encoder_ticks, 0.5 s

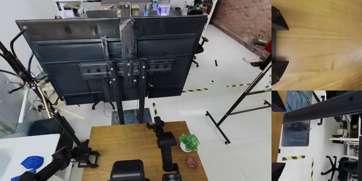R joints -15 -10 -3 -125 -10 79 5, 587 -245 140, 81 10 -58, 13 -99 1, 108. L joints -37 87 -68 -107 28 -3 -51, 304 275 18, -1 -59 -80, -100 3 -1, 72. Camera -70 -36 1243, 70 -4 -71, -6 -100 0
1880,1935,2017,622,1929,2947,2101,108,1632,3040,1278,829,2363,2013,1462,72

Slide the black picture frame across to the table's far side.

1905,1919,1983,554,1915,2994,2120,108,1635,3041,1277,828,2362,2015,1461,72
